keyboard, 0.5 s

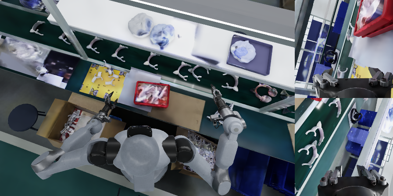R 435 928 392, -13 34 93, -36 -89 27, 39. L -250 1169 417, 38 27 88, 21 91 -36, 90. Camera 1312, 1 95 32, 100 -1 0

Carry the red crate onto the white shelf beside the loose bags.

R> a48 f40 w2 i1 q5 l2 z15 L> d16 w2 i5 e6 j8
